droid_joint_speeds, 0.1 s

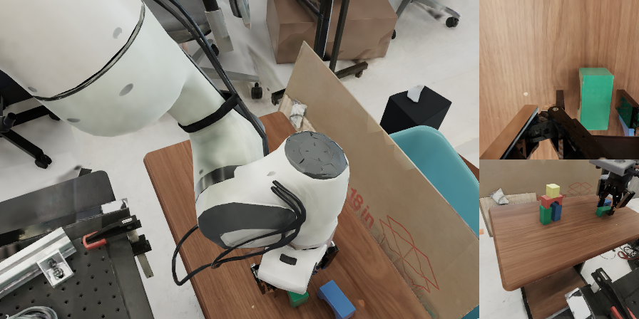R joints 4 32 -11 -122 11 154 73, 565 -75 28, 0 1 -100, 100 2 0, 53. Camera 373 -326 727, 24 59 -77, 93 -38 0

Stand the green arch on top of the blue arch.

[-0.01, 0.00, 0.01, -0.01, 0.00, 0.02, -0.05, 0.86]
